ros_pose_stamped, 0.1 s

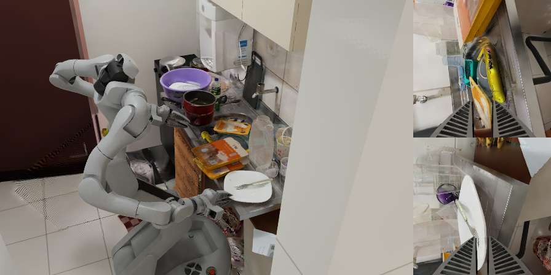R 338 -299 41, 84 36 -40, -37 -15 -91, 16. L 329 242 113, 87 -24 -44, -41 15 -90, 28. Camera -221 -1446 1234, 30 77 -56, 93 -37 0
right_pose: {position: {x: 0.3385, y: -0.2991, z: 0.0413}, orientation: {x: -0.697, y: 0.464, z: -0.298, w: 0.457}}
right_gripper: {position: 0.0165}
left_pose: {position: {x: 0.3290, y: 0.2424, z: 0.1132}, orientation: {x: -0.502, y: 0.683, z: -0.415, w: 0.330}}
left_gripper: {position: 0.0277}

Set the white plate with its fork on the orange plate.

right_pose: {position: {x: 0.3469, y: -0.2951, z: 0.0353}, orientation: {x: -0.702, y: 0.463, z: -0.295, w: 0.453}}
left_pose: {position: {x: 0.3292, y: 0.2424, z: 0.1132}, orientation: {x: -0.502, y: 0.683, z: -0.415, w: 0.331}}
left_gripper: {position: 0.0293}
